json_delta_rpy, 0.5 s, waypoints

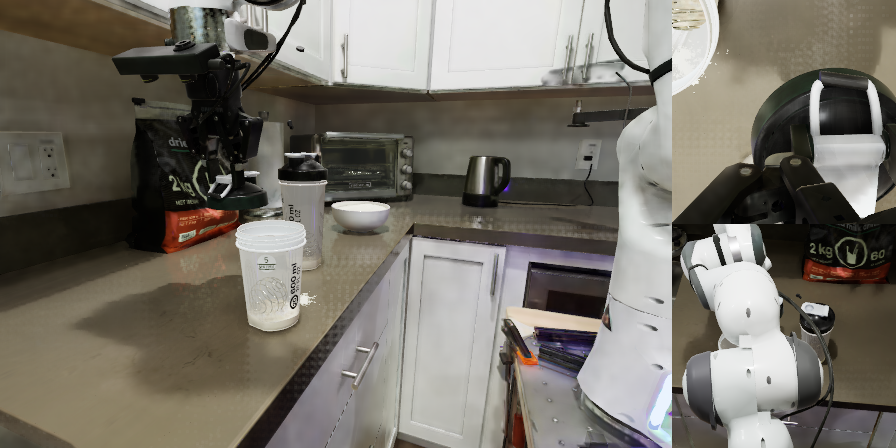R 587 86 189, 4 -16 -99, 100 -5 5, 42. Camera 238 526 245, 35 -91 -23, -93 -36 1

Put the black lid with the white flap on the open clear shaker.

{"arm": {"position": {"x": -80.9, "y": 51.8, "z": 16.2}, "rotation": {"roll": 1.0, "pitch": -0.1, "yaw": -1.1}, "grip": 0.02}}
